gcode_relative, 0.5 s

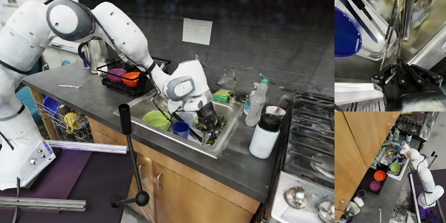R 760 125 121, 38 -18 -91, 92 20 35, 7. Camera 594 -501 644, -5 84 -54, 100 7 1

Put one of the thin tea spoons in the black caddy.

G91 G1 X12.3 Y-2.4 Z4.1 A-1.2 B-0.3 C-1.1 S0.0
